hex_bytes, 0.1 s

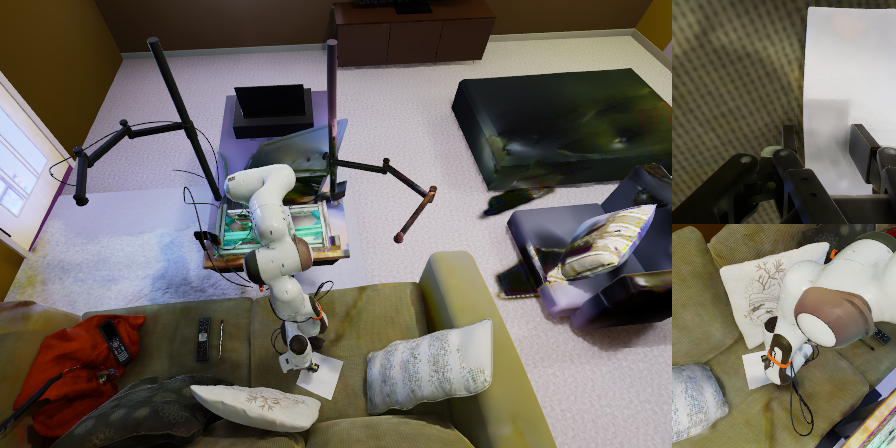R -138 1648 403, -1 100 1, 93 1 -37, 40. Camera 1648, 0 81 58, 100 0 0

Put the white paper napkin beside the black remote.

800800800800800800866
